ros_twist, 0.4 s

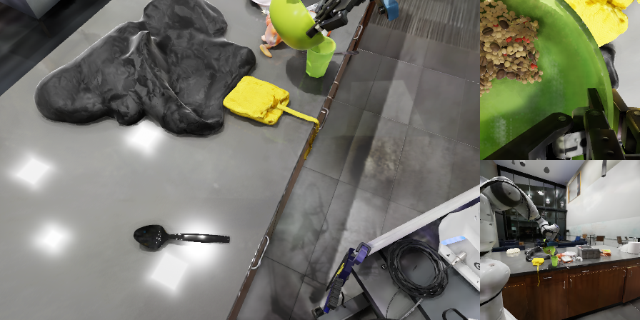R 577 163 240, 15 65 -75, -93 34 11, 6. Camera 36 618 746, 47 -21 -86, -43 -90 -1

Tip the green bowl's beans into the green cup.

twist: {linear: {x: -0.004, y: -0.022, z: -0.005}, angular: {x: 0.16, y: -0.04, z: 0.00}}
gripper: {position: 0.000}
